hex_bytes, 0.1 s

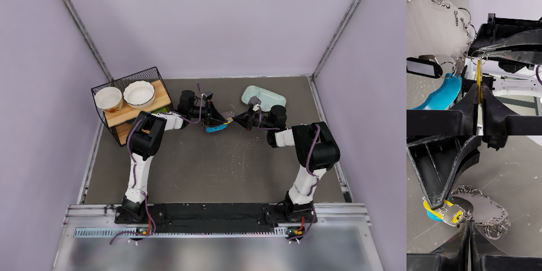R 118 845 561, -89 9 44, 44 2 90, 2. L 69 840 547, 99 17 1, 17 -99 3, 4. Camera 960, -3 87 49, 100 3 0

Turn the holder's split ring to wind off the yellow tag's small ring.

800800800800800800FFF800800800800800800FFB
